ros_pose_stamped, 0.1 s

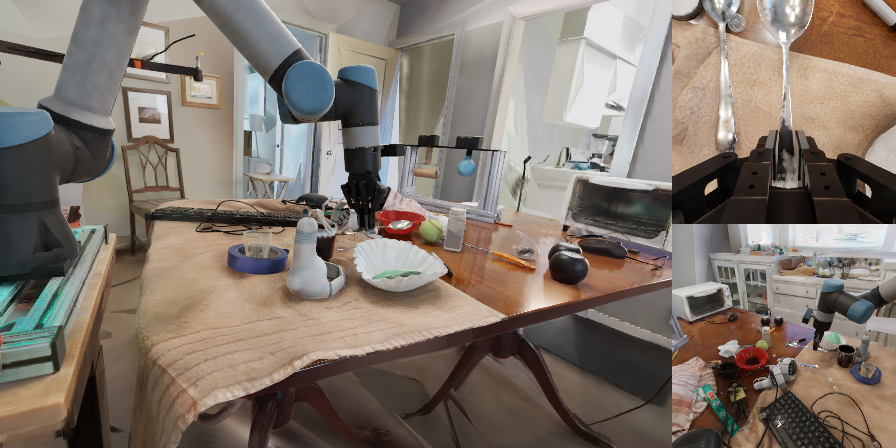R 589 -90 82, 15 -5 -99, 18 -98 8, 13. Camera 200 -677 237, 46 86 -23, 89 -46 8
pose: {position: {x: 0.5894, y: -0.0898, z: 0.0819}, orientation: {x: 0.993, y: 0.094, z: 0.070, w: 0.034}}
gripper: {position: 0.0130}

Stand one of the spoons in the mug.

pose: {position: {x: 0.5924, y: -0.0903, z: 0.1016}, orientation: {x: 0.992, y: 0.094, z: 0.074, w: 0.035}}
gripper: {position: 0.0002}
